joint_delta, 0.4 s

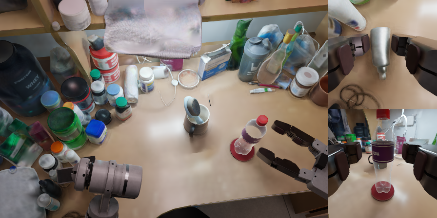R joints -30 52 65 92 -88 -132 -23, 339 -332 182, 69 72 -6, 72 -69 -3, 100. L joints 65 110 120 110 -152 129 -17, 368 268 31, 31 18 -94, 4 -98 -17, 60. Camera 71 50 991, 46 -7 -88, -15 -99 0

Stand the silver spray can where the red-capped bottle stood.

R500500500500500500500501 L502510467485496486493492
